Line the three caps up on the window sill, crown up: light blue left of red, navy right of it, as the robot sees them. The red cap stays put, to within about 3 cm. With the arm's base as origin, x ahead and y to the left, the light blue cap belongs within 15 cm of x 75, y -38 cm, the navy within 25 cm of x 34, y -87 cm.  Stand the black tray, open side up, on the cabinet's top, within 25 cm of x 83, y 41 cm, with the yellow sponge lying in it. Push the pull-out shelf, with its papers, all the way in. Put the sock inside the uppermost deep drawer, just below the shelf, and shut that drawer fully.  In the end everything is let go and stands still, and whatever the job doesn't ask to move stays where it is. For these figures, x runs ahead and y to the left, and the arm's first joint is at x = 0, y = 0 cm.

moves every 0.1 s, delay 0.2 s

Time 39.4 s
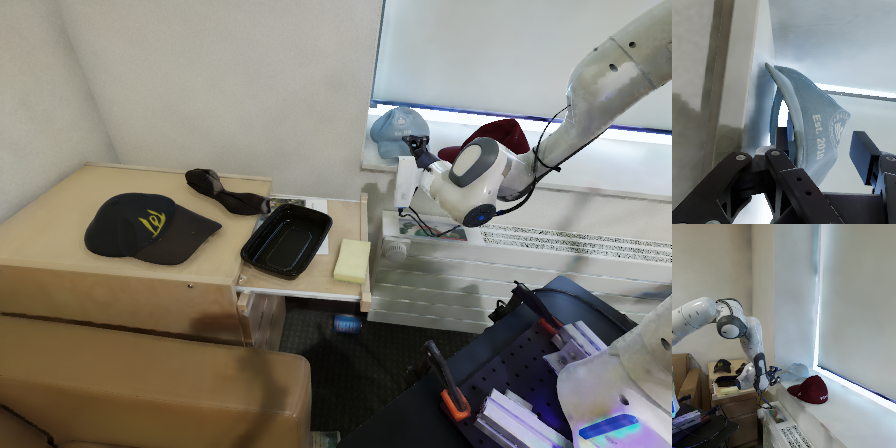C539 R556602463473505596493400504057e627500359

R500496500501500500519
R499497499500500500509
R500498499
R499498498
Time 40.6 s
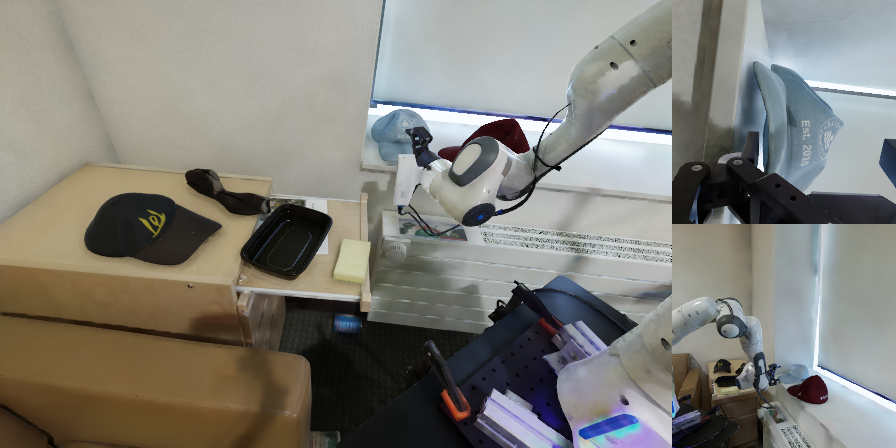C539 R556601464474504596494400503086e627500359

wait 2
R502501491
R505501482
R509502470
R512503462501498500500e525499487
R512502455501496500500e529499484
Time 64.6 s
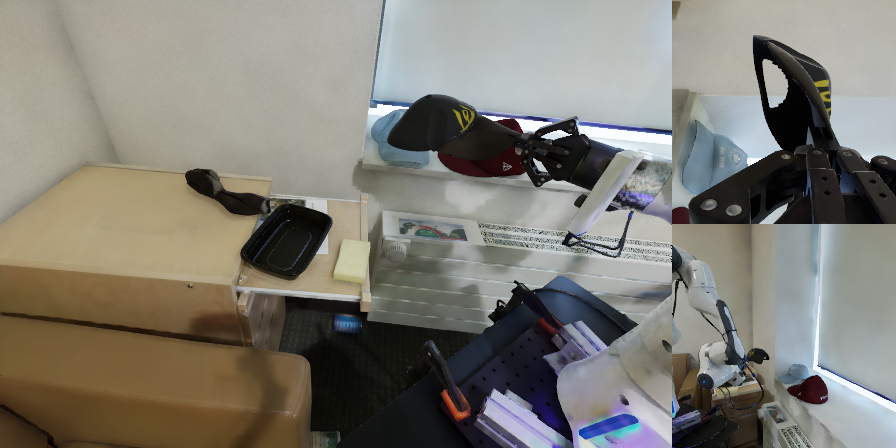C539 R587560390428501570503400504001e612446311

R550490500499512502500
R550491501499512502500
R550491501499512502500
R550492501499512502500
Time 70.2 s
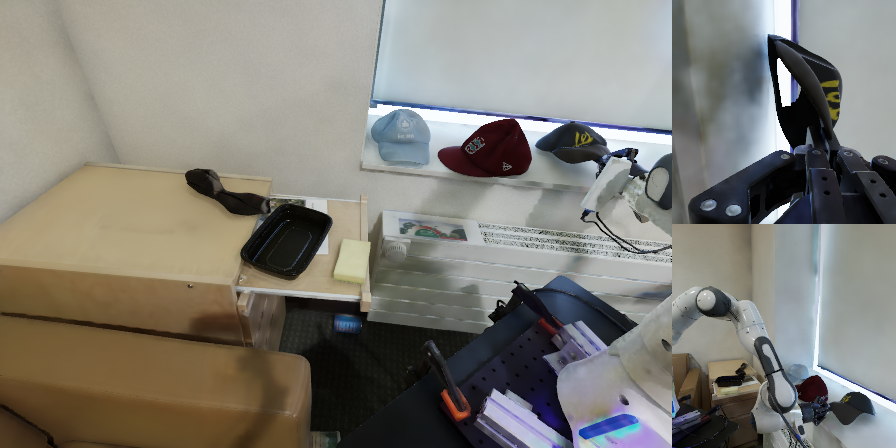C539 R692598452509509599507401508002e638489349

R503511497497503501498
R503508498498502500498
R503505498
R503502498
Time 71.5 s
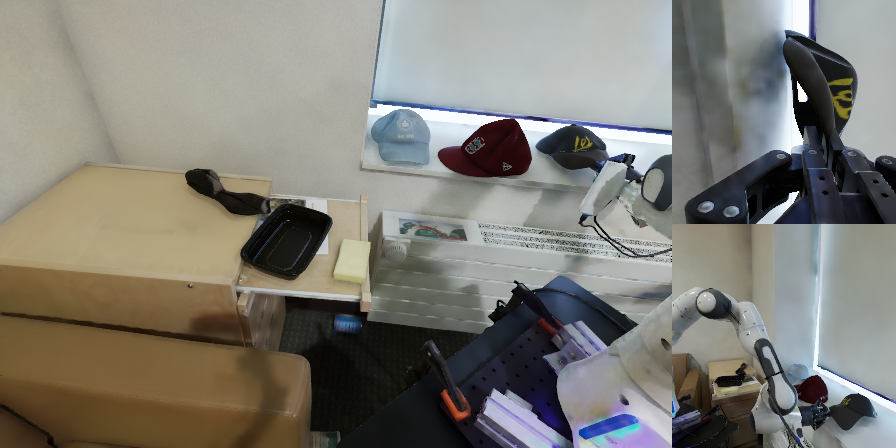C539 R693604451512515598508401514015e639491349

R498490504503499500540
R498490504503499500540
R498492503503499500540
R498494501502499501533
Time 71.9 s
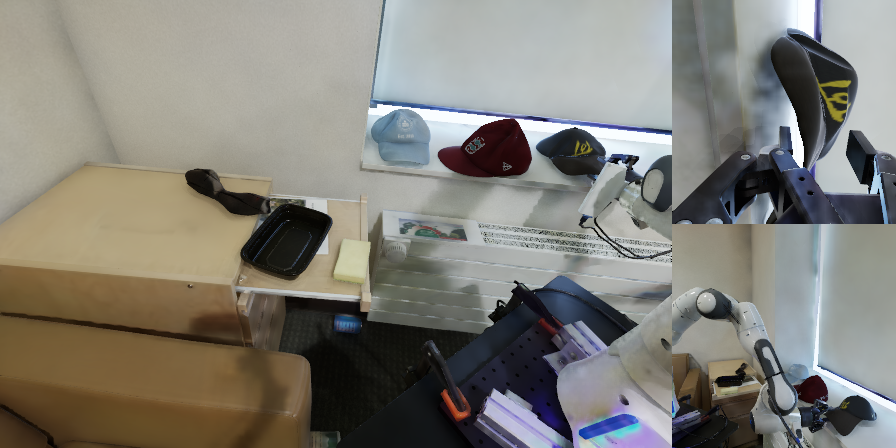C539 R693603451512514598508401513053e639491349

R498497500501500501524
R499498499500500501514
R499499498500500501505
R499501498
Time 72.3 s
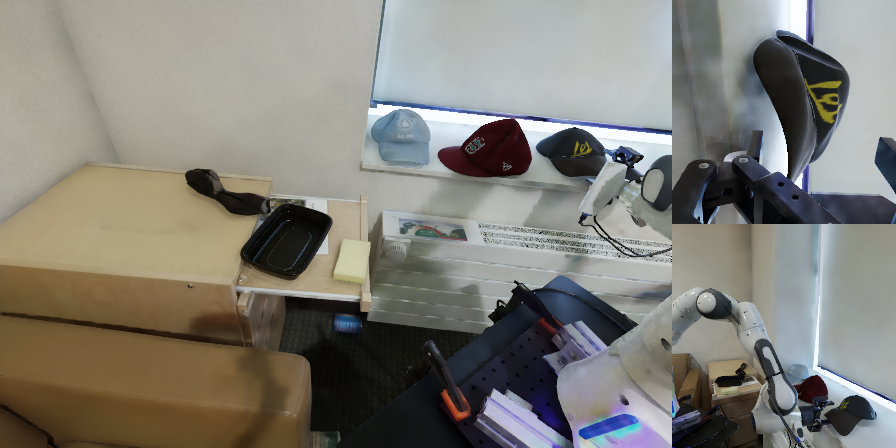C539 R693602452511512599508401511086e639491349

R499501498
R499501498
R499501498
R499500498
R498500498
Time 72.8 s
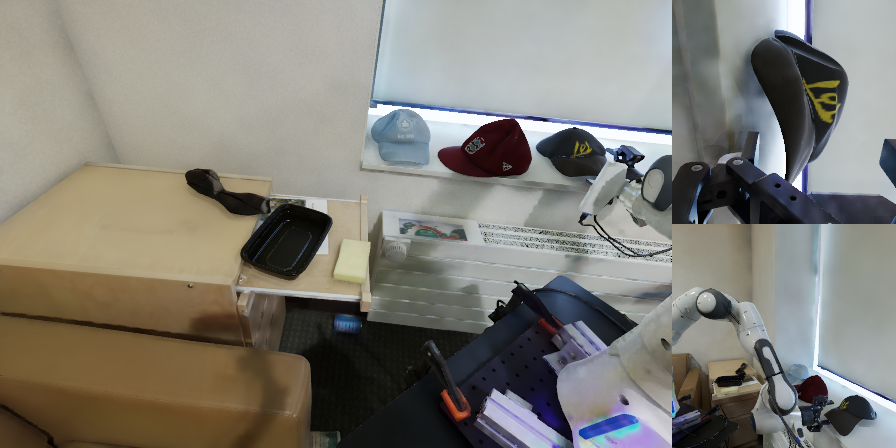C539 R693602452512512599508401511086e639491349

R498500498
R497502490
R496503481
R496510473
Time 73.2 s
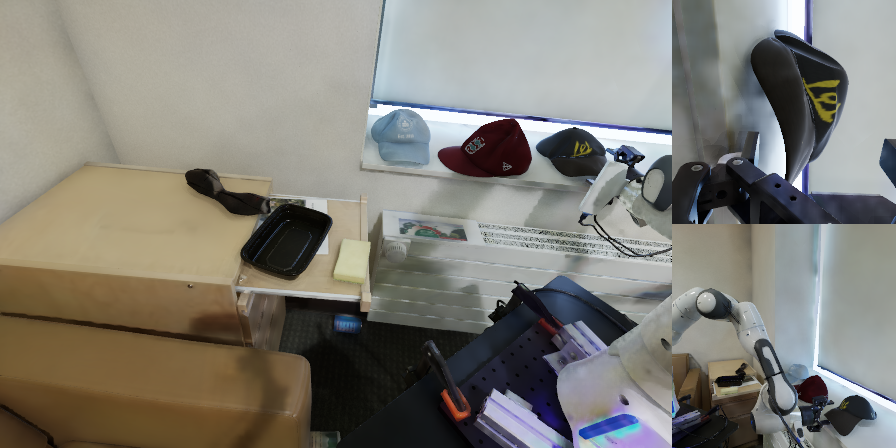C539 R693602452512512599509401511086e639490349

R495516467
R494517460
R492515455
R486503456499497499500
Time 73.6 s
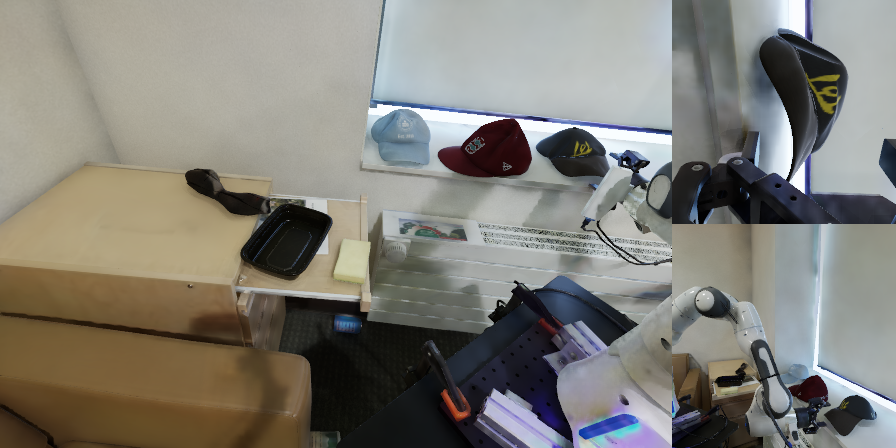C539 R693605444512513598511401512085e640489348

R481492459498495500500
R471481467497493502500
R464472473496491504500
R458467478495490506500
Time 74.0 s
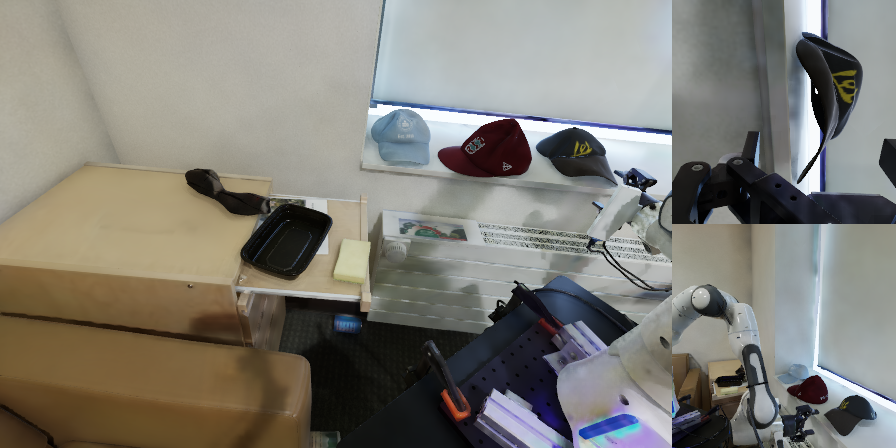C539 R689609431510516598512402515085e640486345

R456466480494489507500
R456469480493489507500
R456471480492489507500
R455474482491489508500
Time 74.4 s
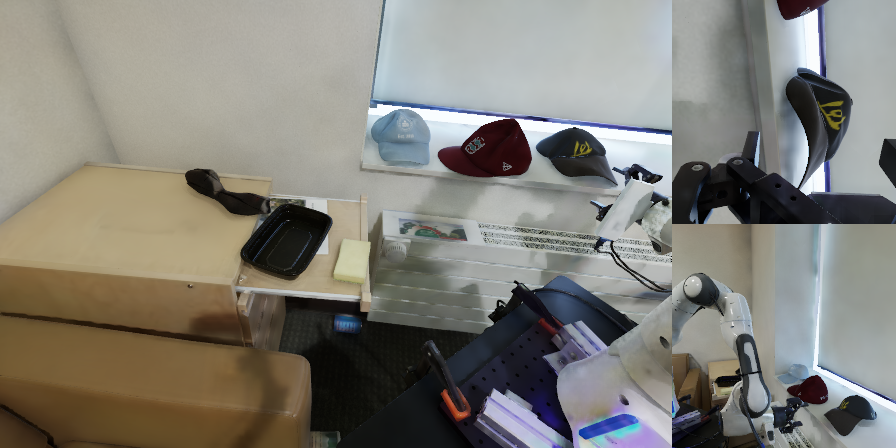C539 R677601424498521598517404521085e637476340

R454476483491489508500
R453478486491489507500
R452480487491488507500
R451483490491485502500
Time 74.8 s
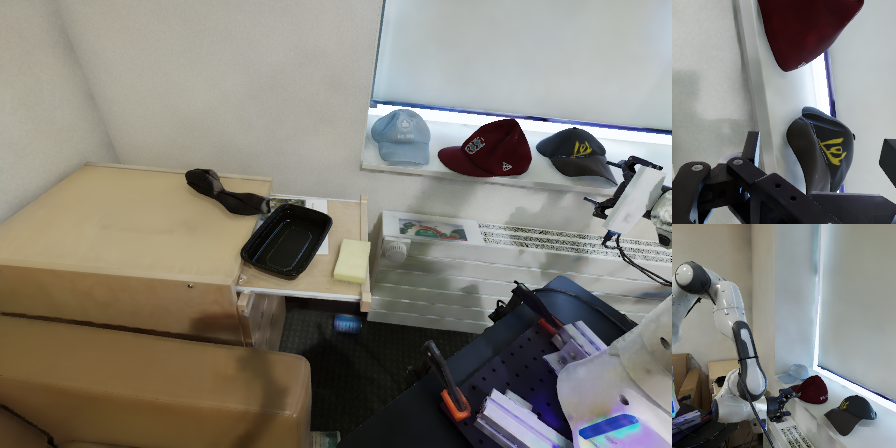C539 R664596419486527595523408530085e632467335

R451485491491481498500
R452488494491479495500
R452489496491478494500
R453492499491478493500
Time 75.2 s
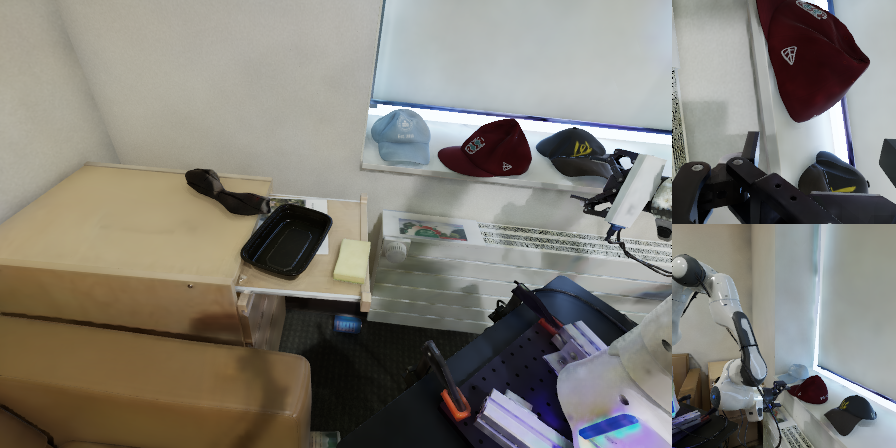C539 R649593416470535589519411541085e626461331

R452494501491478493500
R452496503491478492500
R452498504491478492500
R452498504492478492500
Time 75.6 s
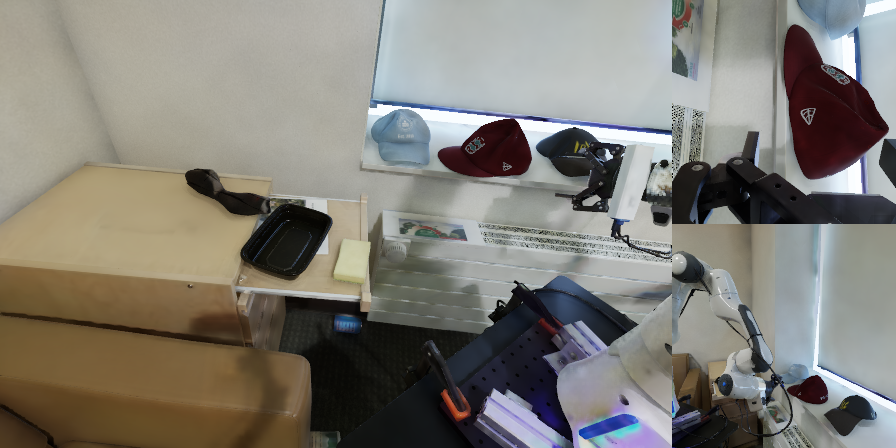C539 R634592415454544577505415552085e621457330

R453498505492478492500
R454499506492478492500
R455499508492478492500
R456499510492478492500
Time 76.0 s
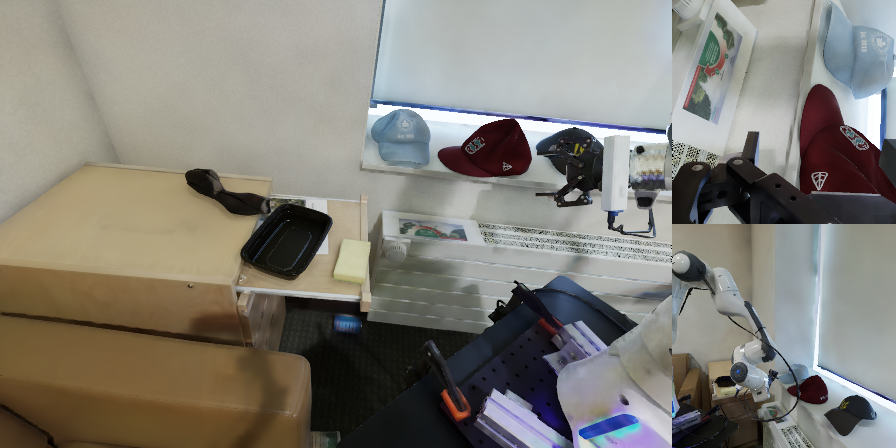C539 R619592414441553561488419558085e615455330

R456499511493478492500
R457499511493478492500
R457500511493478492500
R457500511494478491500
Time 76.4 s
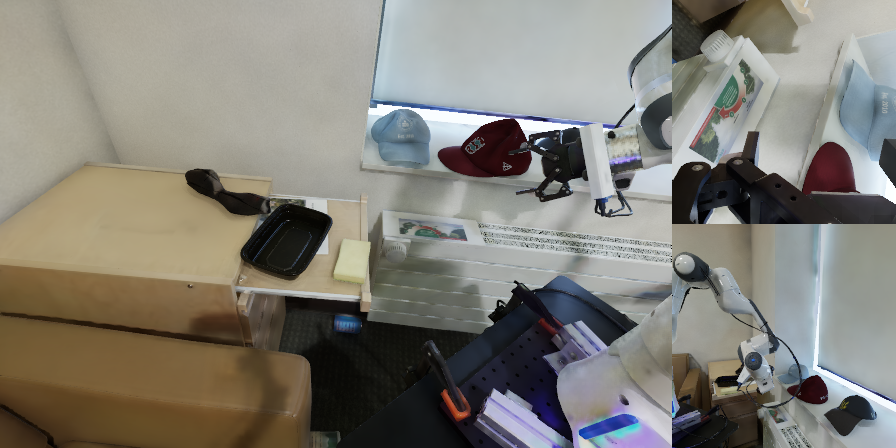C539 R604593414432560542471425560085e610455331

R456500512496478490500
R456501512498478489500
R456502512500478488500
R456502512501478487500
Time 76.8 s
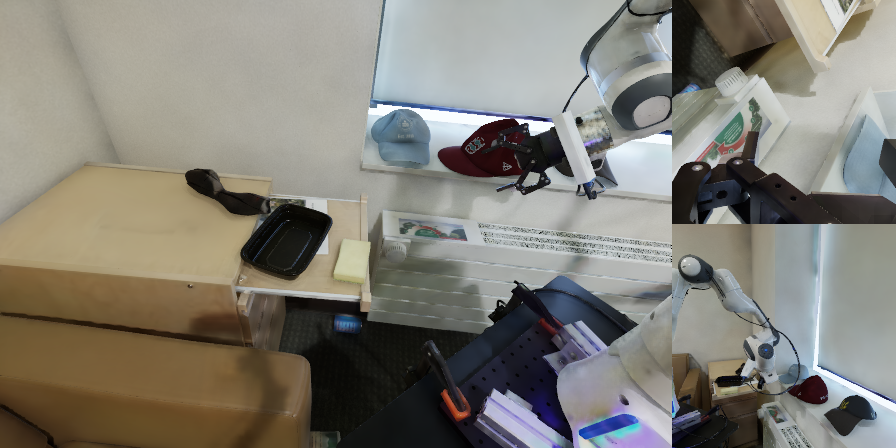C539 R590593414430567523453432556085e605455332

R456502513501478487500
R455501513502478487500
R455501514502478488500
R455501514502478488500
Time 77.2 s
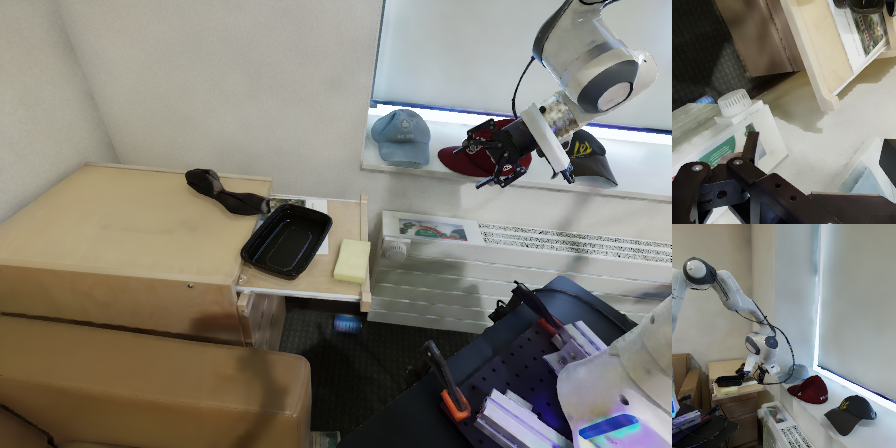C539 R576594414434575508435438544085e599455333

R455502514502478488500
R455504515502478488500
R454506516502478488500
R453508516502478488500
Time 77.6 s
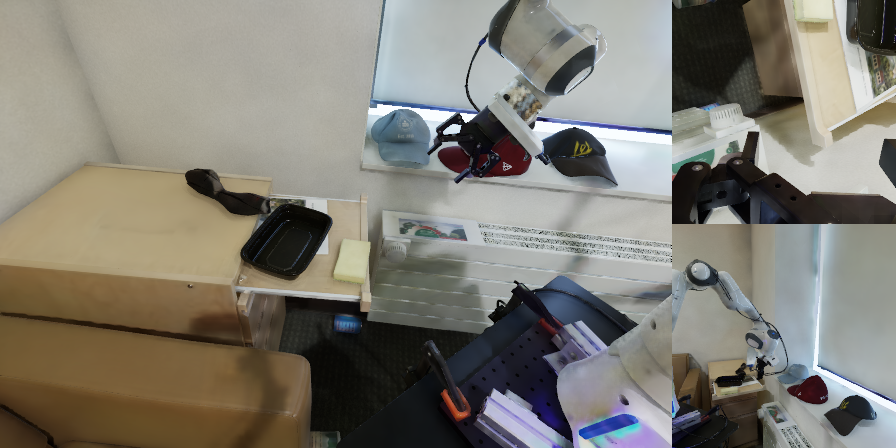C539 R562593414443582494420446528085e593455334

R453509517502477488500
R452509517502477489500
R451508518502477489500
R452508517503477492500
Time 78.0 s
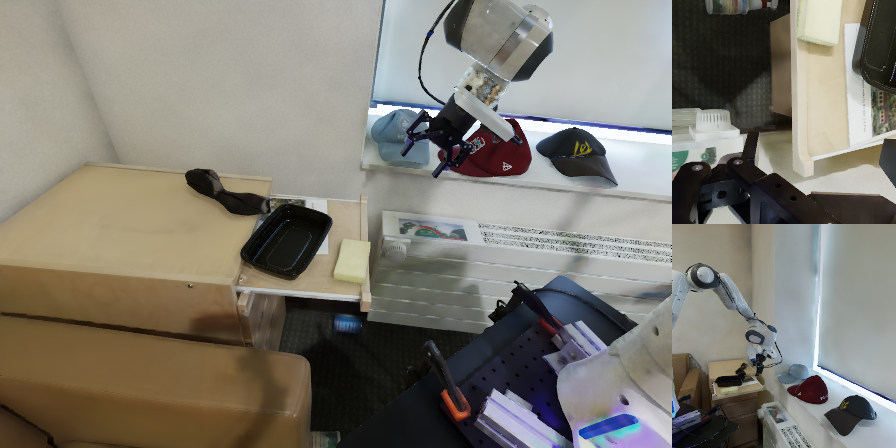C539 R549593414455588484410456508085e586457335

R452507516503475494500
R454507515504474497500
R455506516504473499500
R455506515505471500500
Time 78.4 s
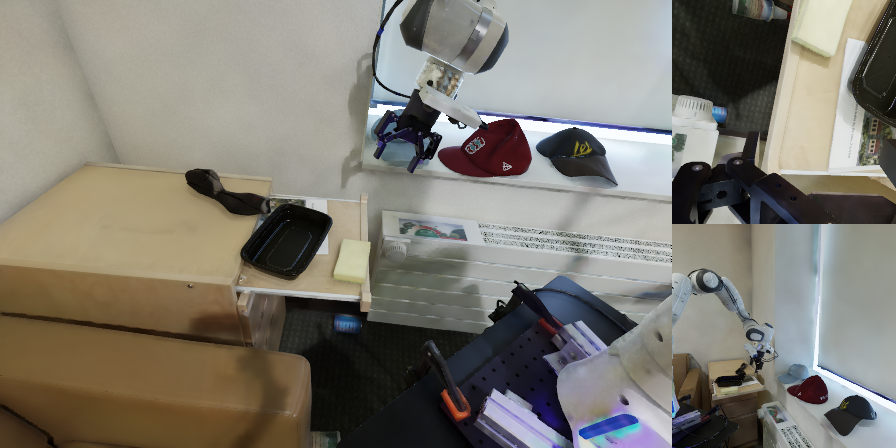C539 R535594415467592478408464486085e579460338

R455506515505470501500
R455508514505469502500
R454509514505469502500
R455511513505469502500
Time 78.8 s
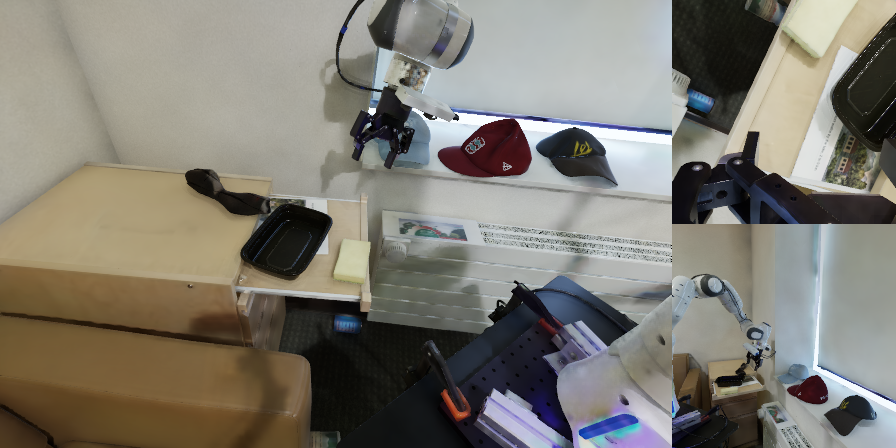C539 R523595416474593475414465461085e574464341

R455513513505469502500
R456516512505469502500
R456518511505469502500
R459520511505470502500
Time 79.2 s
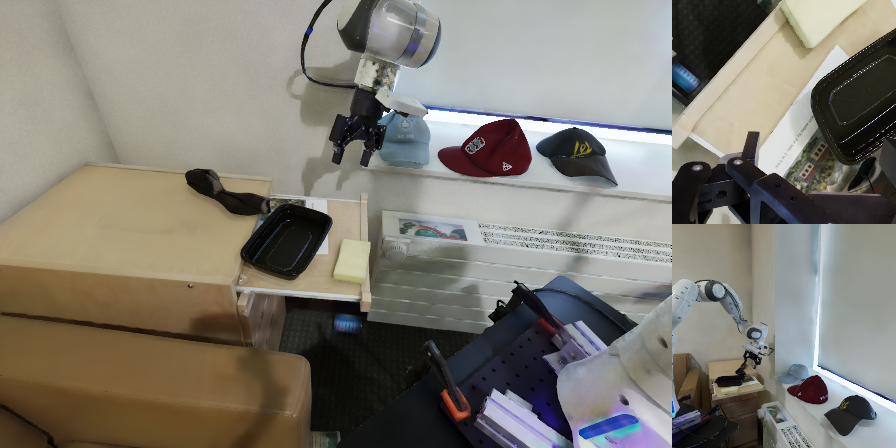C539 R511597416480594473429467438085e569469344

R463519510504473502500
R468518510504477502500
R478513511503483502500
R482511511502486502500
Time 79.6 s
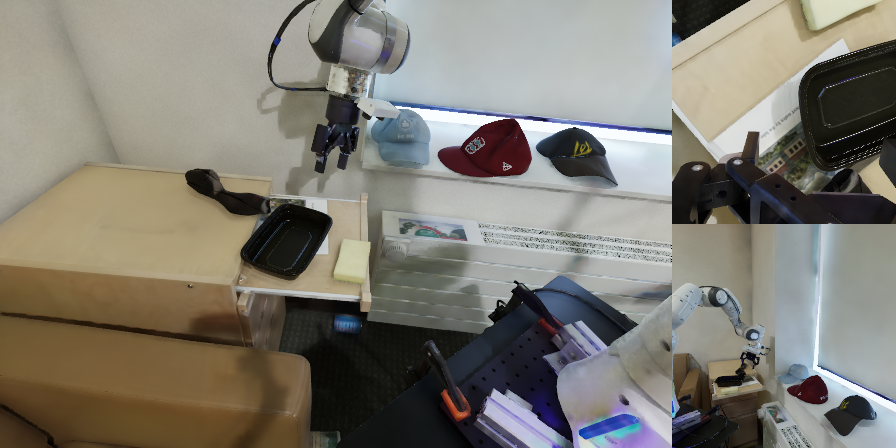C539 R501602416486595473447470421085e564475346

R484509511502487502500
R485508510502487501500
R484508509502488501500
R484508508501489501500
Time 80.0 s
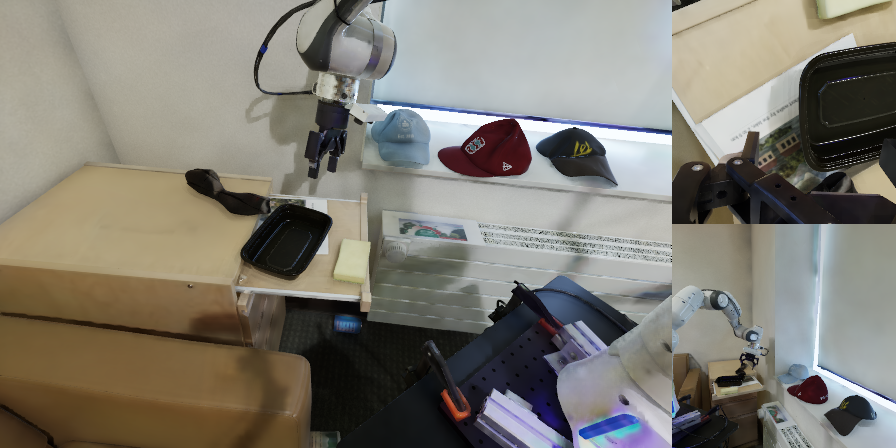C539 R498604416488596474455472415085e561478347

R484508507501489501500
R485508507501489501500
R487508508501491501500
R489506508501493501500
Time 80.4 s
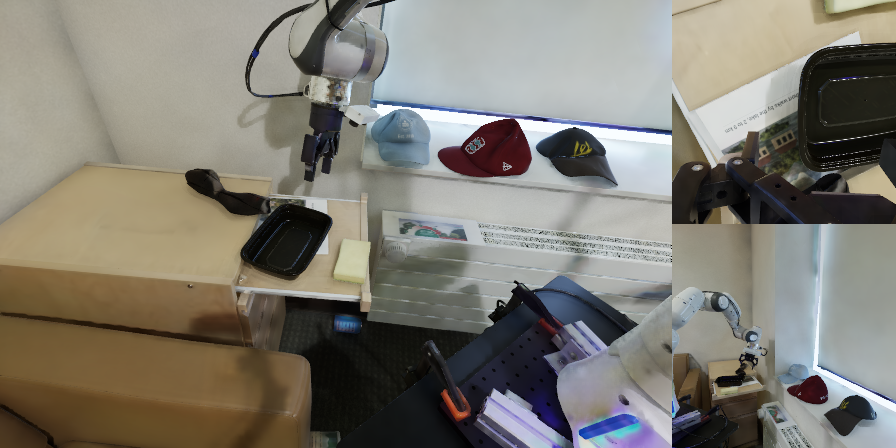C539 R495606416490596474461473412085e560480348

R491504508500494501500
R493503509500495502500
R493502509500495502500
R494502508500496501500
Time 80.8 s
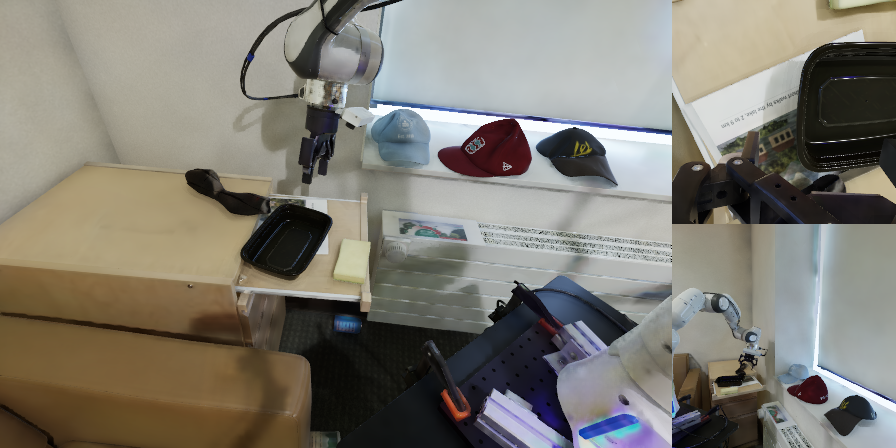C539 R494607416491596474464473411085e559481348

R494502508500496501500
R494502508500497501500
R495501506
R497500504
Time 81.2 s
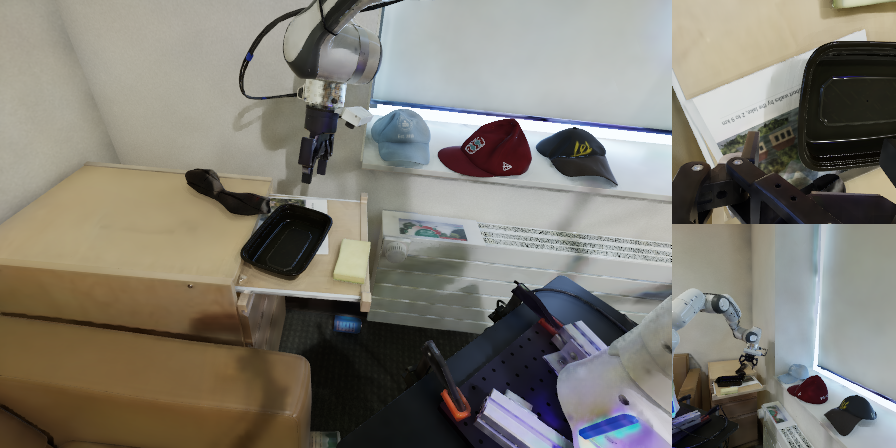C539 R493607417491596474466473410085e558482349

R499499502
hold
hold
hold
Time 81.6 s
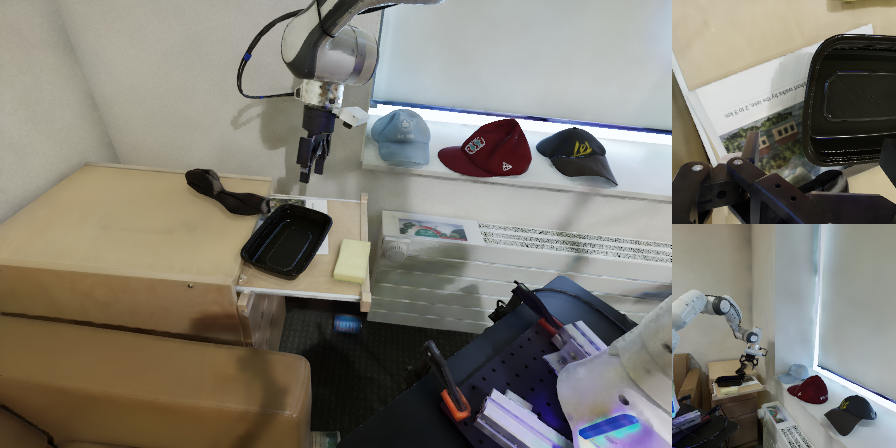C539 R492608418491596474467473410085e558484350

hold
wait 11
R500507497500500500460
R499515495500501500460
R498524493501501500460
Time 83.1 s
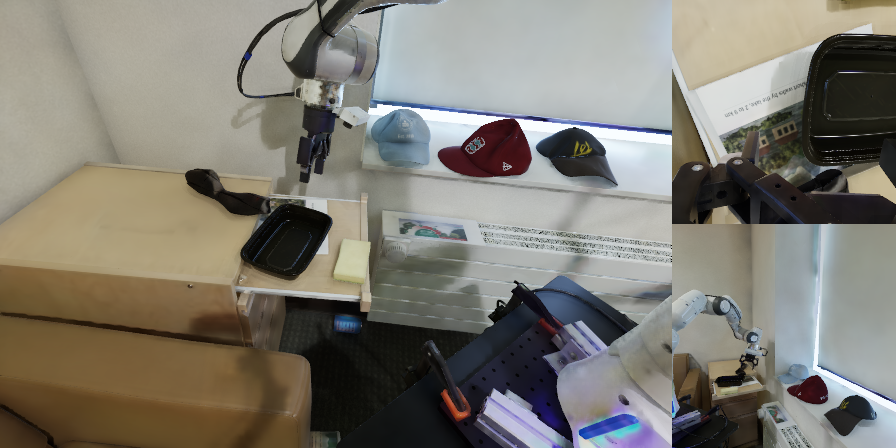C539 R492608418491596474467472410083e558484350

R495531493501502501468
R492536493502502501478
R490538494502502501488
R490530497
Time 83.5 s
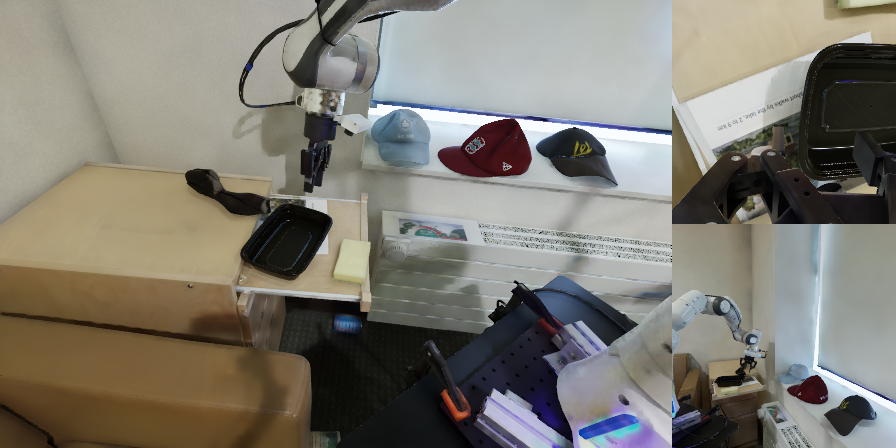C539 R493613414492596473467472410043e558485350

R490527499
R491524501501503501500
R491523502501503501500
R491519503501503502500
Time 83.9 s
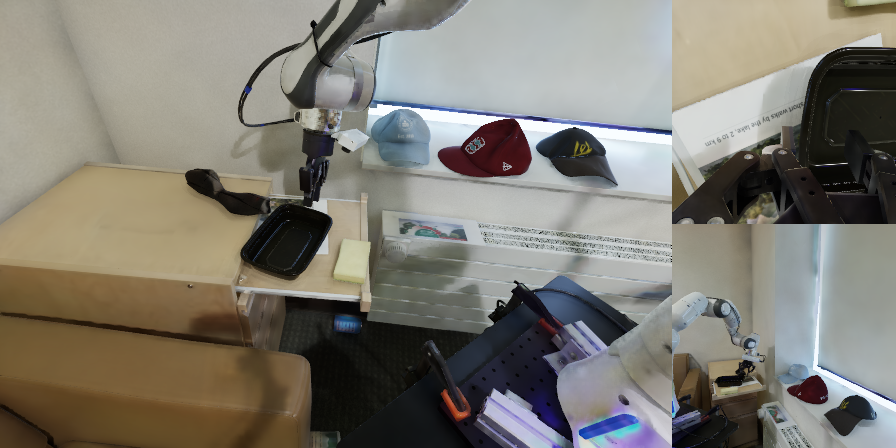C539 R492621412492596473467472410040e556488351

R491518503501503502500
R490517503501503502500
R490517503501502502500
R489517503502502502500
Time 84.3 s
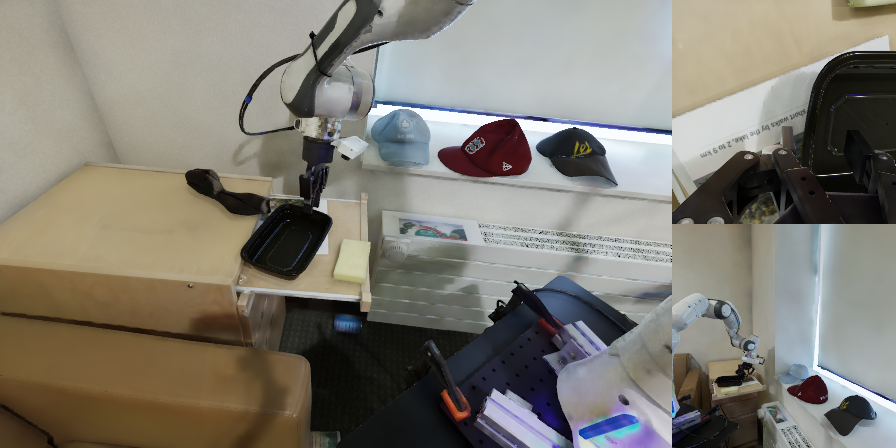C539 R493624411492596473467472410040e556490351

R489518503502502502500
R489518503502502502500
R490515504501502502500
R491512505501503502500
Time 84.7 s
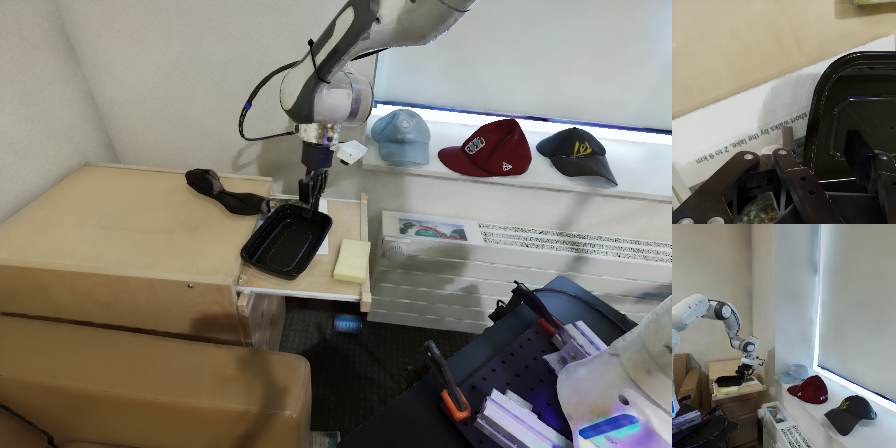C539 R492627410492596473467472410040e555491352

R491509506501503502500
R491508507501503502500
R491507507501502502500
R491507507501502502500
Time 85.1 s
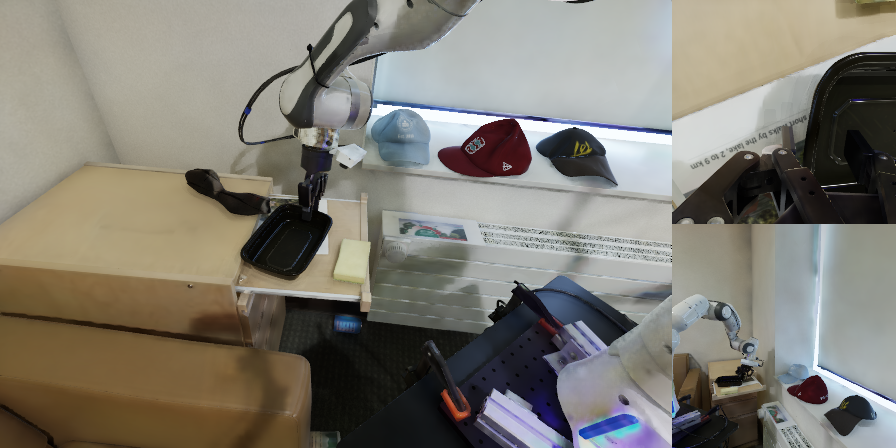C539 R492628410492596473467472410040e555492352

R492507506
R494506505
R497505504
R499502503
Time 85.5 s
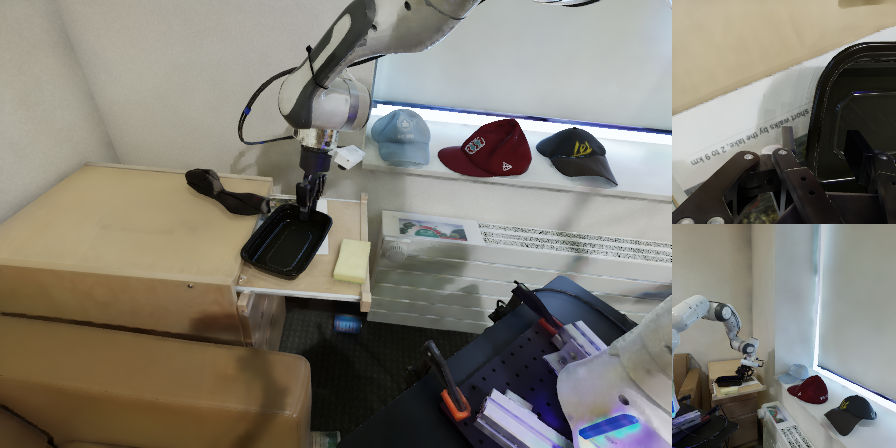C539 R490629411490596474466472410040e554493352

R501500502
R501499501
R502498500
R502498499
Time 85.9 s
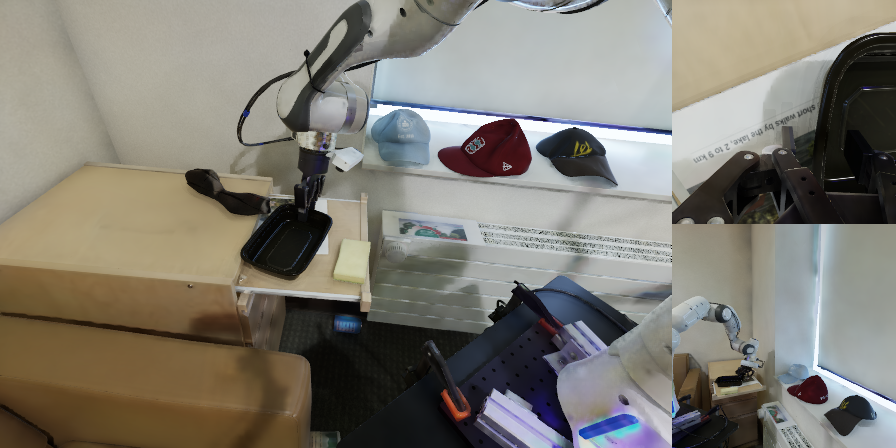C539 R489630412490596474466473410040e553494352

R502499498
R501499498
R501499498
R501499498
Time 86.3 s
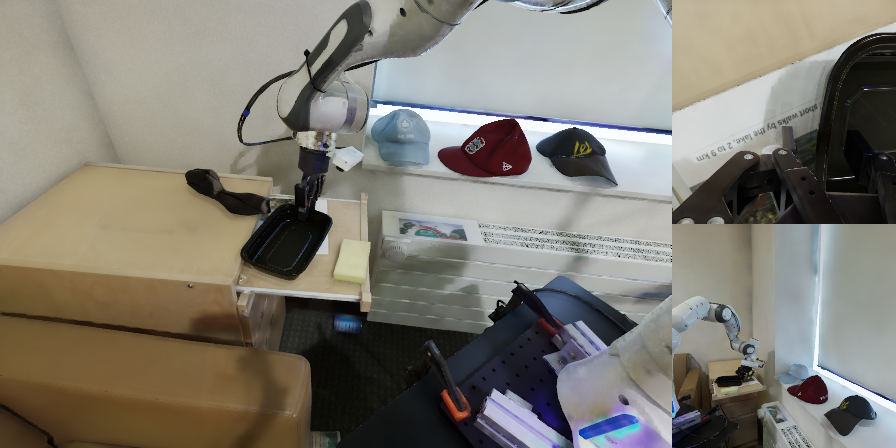C539 R489630412490596475466473410040e553494352

R501499498
R501499498
R501499498
R501499498
R501499498
R501499498
R501499498
R501499498500500500460
R501499499500500500460
R501499499500500500463
R501498499500500500473
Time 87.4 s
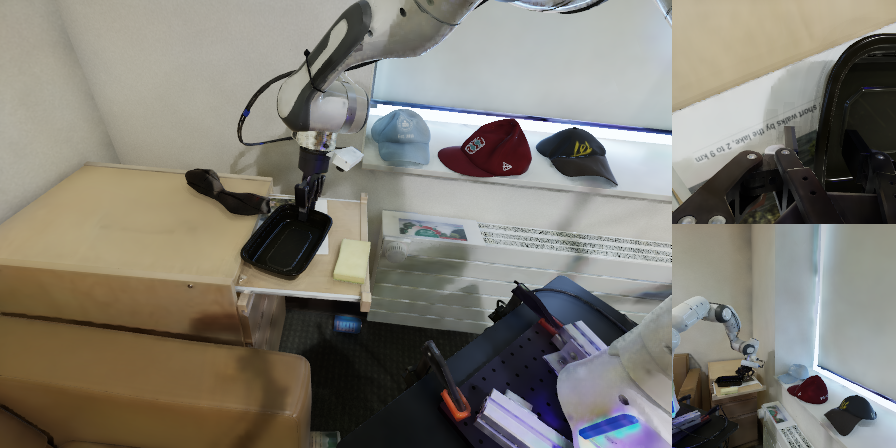C539 R490630412490596474466472410027e553494352

R501498499500500500483
R501498499500500500489
R501498499500500500489
R501498499500500500489
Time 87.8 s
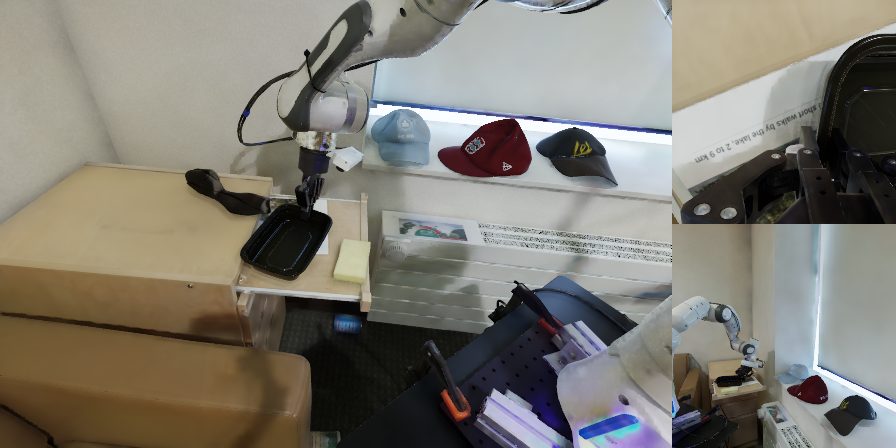C539 R490630411490596474466472410012e553494352

hold
hold
hold
hold
R501489501
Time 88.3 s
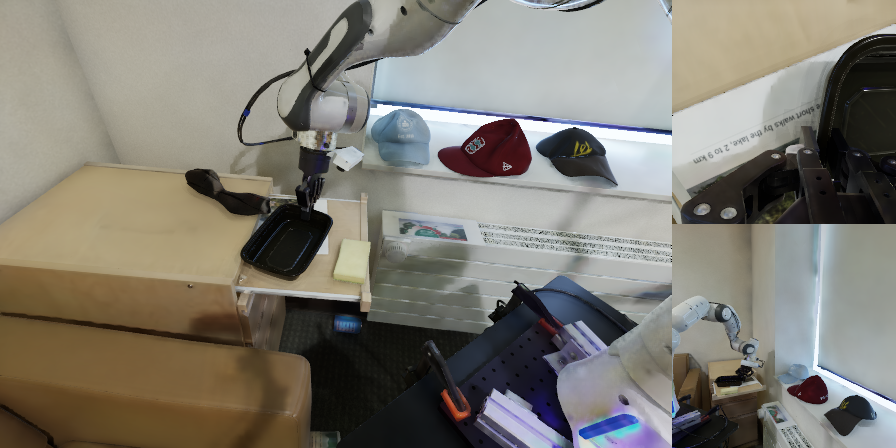C539 R490630411490596474466472410011e554494352

R502477501
R504456500
R507438499
R503433493500503499490
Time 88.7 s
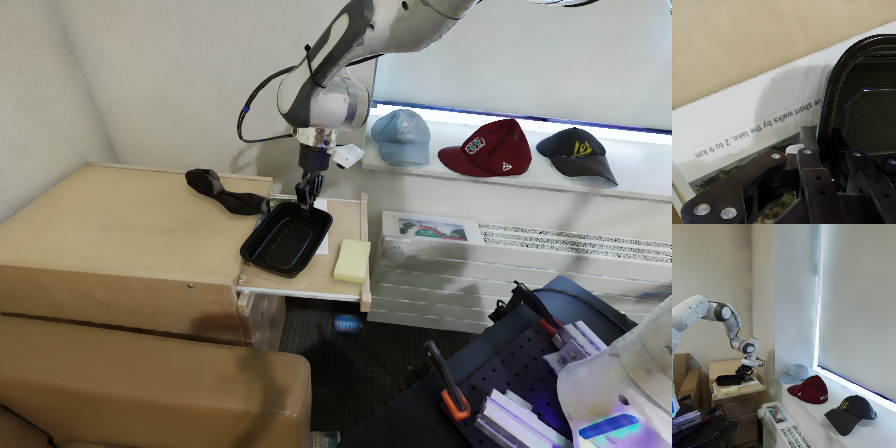C539 R490626412490596475466473410011e554490351

R498436487500505499490
R492453481500513499490
R488471477500521498490
R483487475499526498490
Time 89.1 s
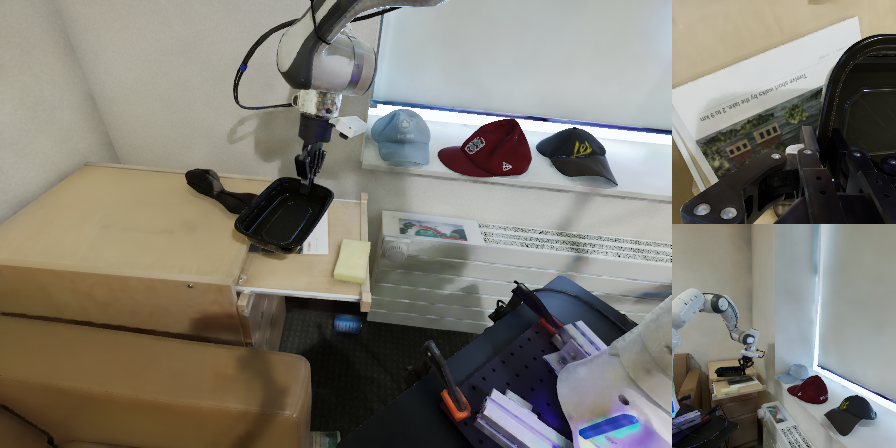C539 R488605410487596475461472412011e557479345

R480496476500529498490
R476500477501530498490
R474500477501530498490
R473499477501530498490e493489483
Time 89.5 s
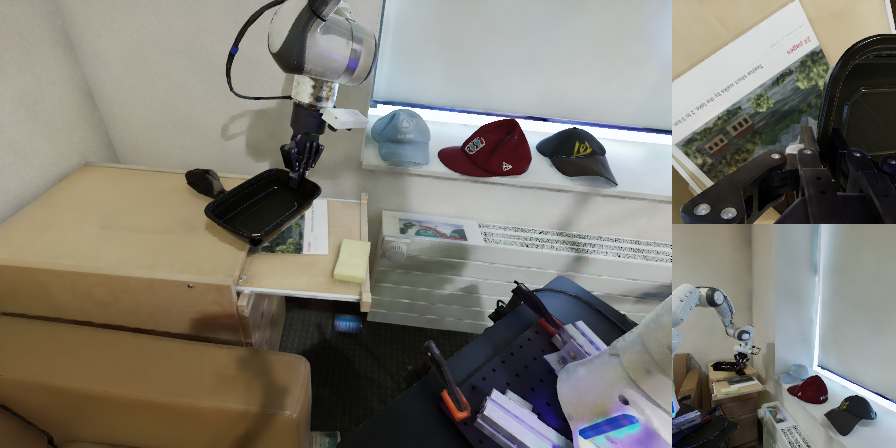C539 R482602403482596477442471424011e556473340

R472497477502530498490
R472496477502531499490
R470496476501531500490
R470496475501531500490
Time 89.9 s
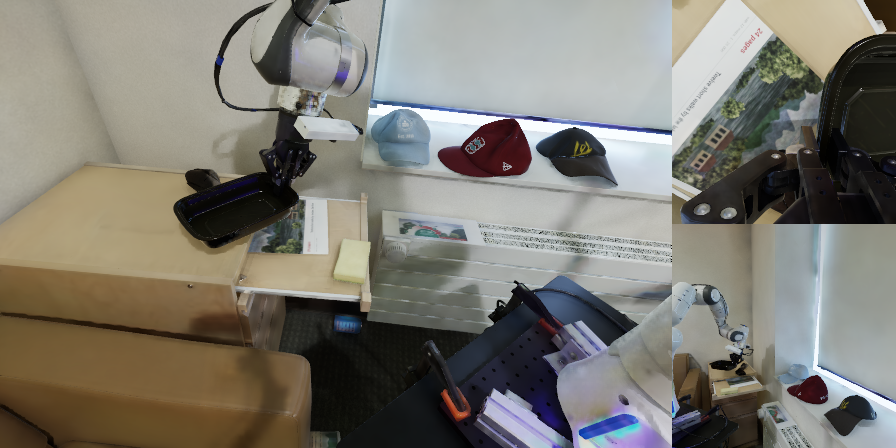C539 R474602396478596483422472443011e553470334

R471496476501531500490
R471497477501531499490
R471497477501531499490
R472498478501530499490
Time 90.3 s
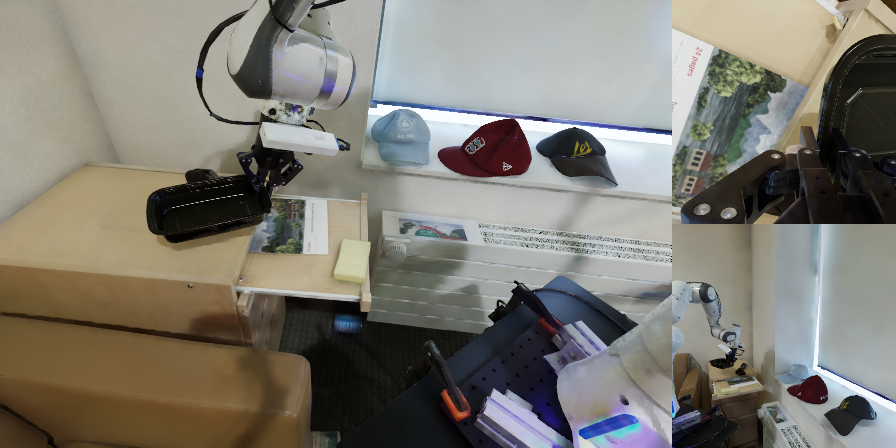C539 R466601387474596490409472468011e550468328

R472499479501530500490
R474503482501531500490
R476507484501531500490
R478516486501525500490
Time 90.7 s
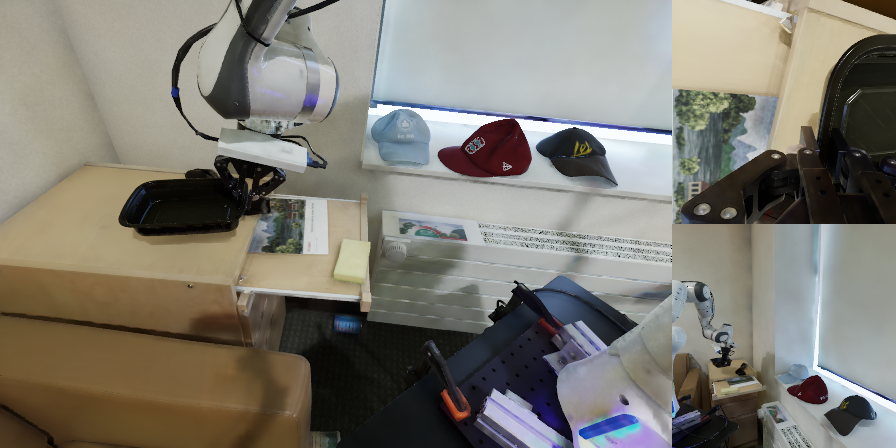C539 R458601380473596498404473496011e545467321

R478526487501520500490
R482537493501513500490
R485542498501508500490
R487542503501505500490
